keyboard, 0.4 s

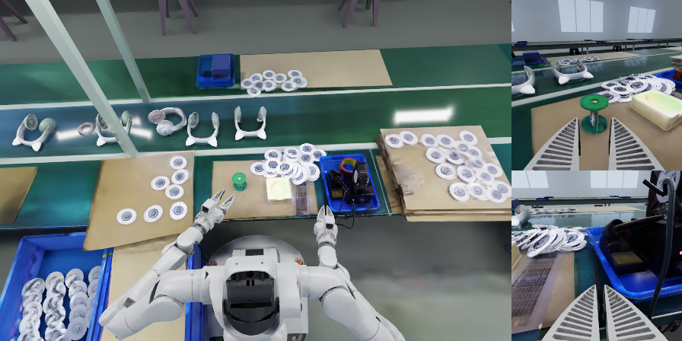R 303 1399 653, 15 38 91, 99 0 -16, 8. L -165 1314 692, 43 33 84, 89 0 -45, 45. Camera 1414, -2 85 53, 100 3 0

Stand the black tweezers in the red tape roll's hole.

R> x8
